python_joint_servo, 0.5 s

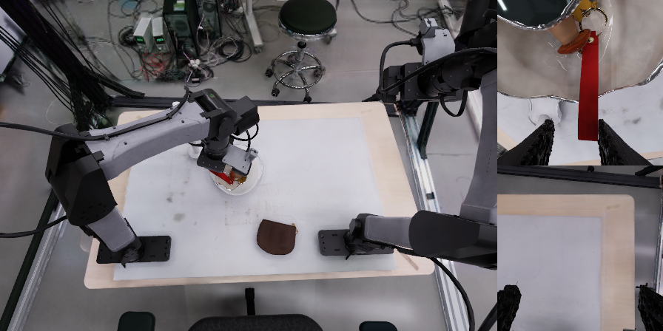R joints -13 78 100 -85 -6 -12, 275 -353 315, 47 1 -88, 0 -100 -1, 94. L joints -52 105 86 -76 -8 56, 216 74 114, 5 15 -99, -94 33 0, 37. Camera -70 -19 737, 40 0 -92, -3 -100 -1
right.servo_j([-0.230, 1.356, 1.744, -1.484, -0.107, -0.209])
right.gripper.move(0.094)
left.servo_j([-0.908, 1.836, 1.501, -1.319, -0.135, 0.985])
left.gripper.move(0.037)

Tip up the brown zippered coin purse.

left.servo_j([-1.076, 1.648, 1.508, -1.391, -0.041, 0.806])
left.gripper.move(0.059)
